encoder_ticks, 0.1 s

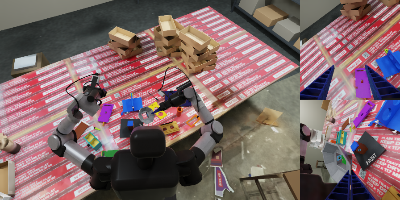R joints -62 -58 24 -85 -128 85 -87, 375 -66 190, -12 88 -46, 51 -34 -79, 4. L joints -75 76 -14 -113 63 98 64, 501 275 345, 84 1 -54, -18 -94 -30, 68. Camera -200 -37 1220, 55 -1 -83, -6 -100 -3
1348,1385,2321,1076,597,3019,1057,4,1192,2914,1889,763,2770,3158,2775,68

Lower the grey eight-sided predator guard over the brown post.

1317,1425,2306,1158,587,3022,1008,0,1188,2906,1852,739,2733,3092,2769,68
